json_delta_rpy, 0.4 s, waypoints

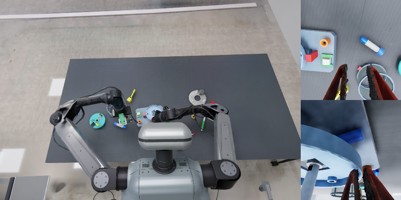R 350 42 91, 15 47 -87, -96 28 -1, 3. L 341 217 217, -14 -2 -99, -17 98 0, 23. Camera 23 44 1189, 40 1 -92, -3 -100 -2

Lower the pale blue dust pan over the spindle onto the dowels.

{"right": {"position": {"x": -1.5, "y": 1.3, "z": -3.5}, "rotation": {"roll": 0.1, "pitch": 0.2, "yaw": 0.0}, "grip": 0.00}, "left": {"position": {"x": 0.1, "y": 0.0, "z": 0.0}}}
